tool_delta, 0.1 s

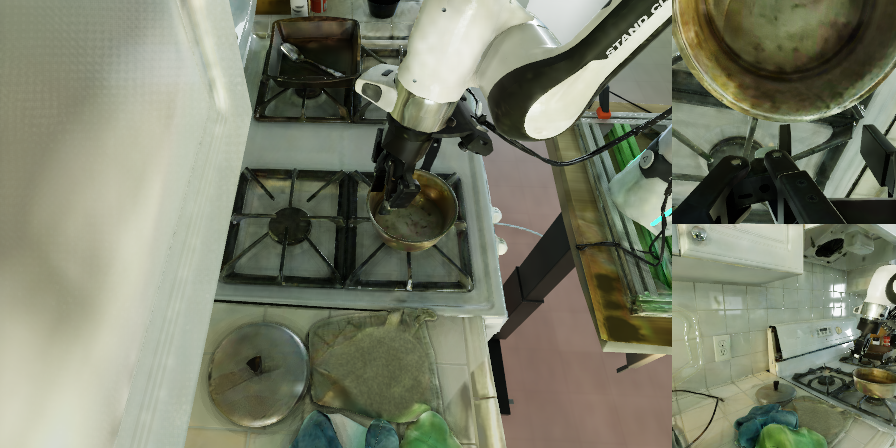R 72 585 419, -21 97 -15, 20 -11 -97, 50. Camera 715, 0 85 53, 100 1 0

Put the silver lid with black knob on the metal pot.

R459529520501496496501
